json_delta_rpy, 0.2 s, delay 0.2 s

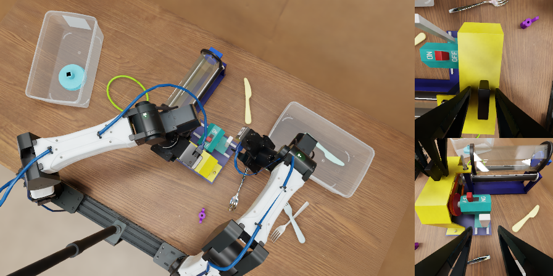R 414 -209 145, 7 74 -67, 99 -10 -1, 44. L 315 -60 157, -4 -24 -97, -100 10 2, 40. Camera 271 -180 959, 14 8 -99, 49 -87 0

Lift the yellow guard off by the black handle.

{"right": {"grip": 0.48}, "left": {"position": {"x": -0.3, "y": 0.1, "z": 0.3}, "grip": 0.42}}
